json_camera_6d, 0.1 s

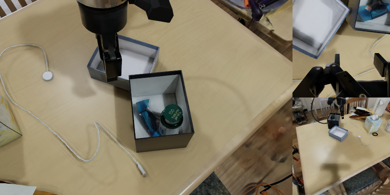R -76 -66 491, -7 53 85, 26 83 -49, 60. Camera 567, 1 -46 -89
{"arm": {"position": [-0.076, -0.066, 0.491], "rotation": [0.962, -0.187, 0.199, 0.263, 0.829, -0.493], "gripper": 0.060}}

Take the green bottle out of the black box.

{"arm": {"position": [-0.045, -0.045, 0.471], "rotation": [0.975, -0.151, 0.161, 0.210, 0.862, -0.461], "gripper": 0.061}}
